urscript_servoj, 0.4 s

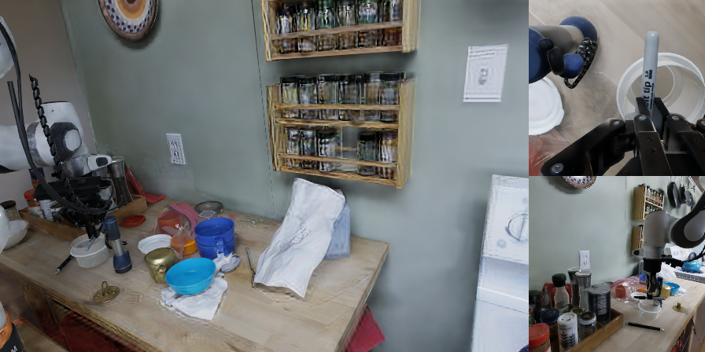R joints 17 1 19 -150 -2 151 -2, 351 262 88, 1 0 -100, -64 76 -1, 11. Camera -84 -610 516, 77 54 -34, 54 -84 -9
servoj([0.3005, 0.0104, 0.3389, -2.6095, -0.0419, 2.6358, -0.0368])
rq_move(224)

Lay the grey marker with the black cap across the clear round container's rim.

servoj([0.2852, 0.0192, 0.3498, -2.6011, -0.0309, 2.6348, -0.0591])
rq_move(255)
